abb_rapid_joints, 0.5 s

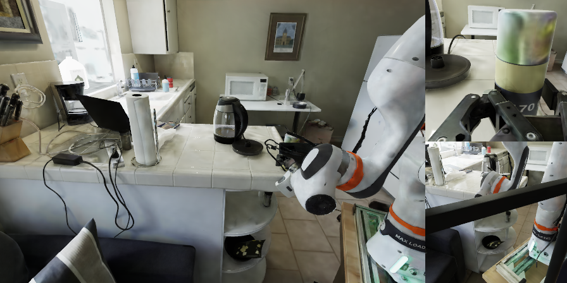R joints 23 -5 3 -162 -84 96 -25, 378 -107 652, 35 -93 -13, -93 -36 4, 53. Camera 294 680 1045, 45 -79 -42, -87 -50 1
MoveAbsJ [22.5,-4.7,2.7,-162.2,-83.7,95.7,-25.4], vmax, fine, tool0;
g_MoveTo 52.8;

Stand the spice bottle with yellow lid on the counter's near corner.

MoveAbsJ [21.8,-3.1,2.0,-162.1,-86.4,95.8,-21.8], vmax, fine, tool0;
g_MoveTo 13.7;
